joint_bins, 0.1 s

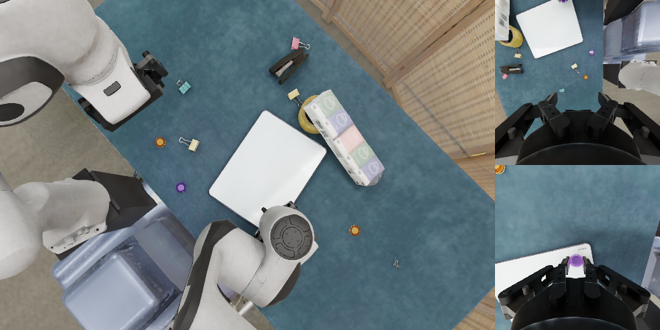R joints 15 8 4 -154 0 161 60, 388 -112 43, -1 1 -100, -100 -8 1, 27. L joints -1 -42 0 -153 0 112 45, 328 248 304, 0 1 -100, -100 1 0, 85. Camera 376 -20 841, 7 8 -99, 78 -62 0

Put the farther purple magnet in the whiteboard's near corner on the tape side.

128 129 128 128 128 129 128 1 128 128 128 128 128 128 128 255
